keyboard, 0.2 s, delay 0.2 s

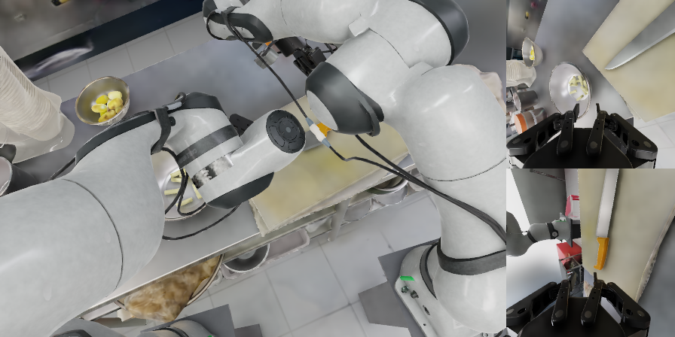R 84 728 542, 61 59 -53, -29 79 54, 42. L -180 738 290, -47 87 14, 84 49 -24, 40. Camera 886, -13 91 39, 99 14 0

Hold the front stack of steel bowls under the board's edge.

L> a1 f2 s1
